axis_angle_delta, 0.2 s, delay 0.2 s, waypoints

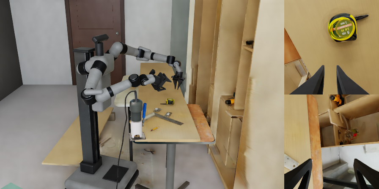R 507 -63 264, 53 72 -45, 56 10 82, 61. L 491 311 121, -8 -18 -98, -100 2 8, 18. Camera 908 -1659 795, -32 88 -34, 94 34 0

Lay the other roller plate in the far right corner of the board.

right position: 0.8 7.4 -7.8; rotation: -0.35 0.90 -0.27 24.0; gripper: 6.2
left position: -0.3 0.2 0.0; rotation: -0.24 0.96 -0.15 0.3; gripper: 1.8
